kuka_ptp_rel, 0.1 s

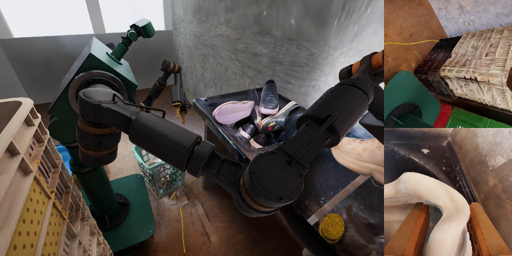R joints 30 40 -145 72 -153 76 26, 669 -736 207, 60 -55 -59, -37 -84 41, 21. L joints -148 -124 131 -114 -31 113 -33, 310 -53 18, -22 -76 -61, -45 -47 76, 72. Camera 65 -802 499, 31 76 -57, 93 -38 0

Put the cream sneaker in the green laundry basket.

R: GRIP(0.0)
L: PTP_REL {A1 0.01, A2 0.03, A3 0.01, A4 -0.03, A5 0.00, A6 0.06, A7 -0.02}
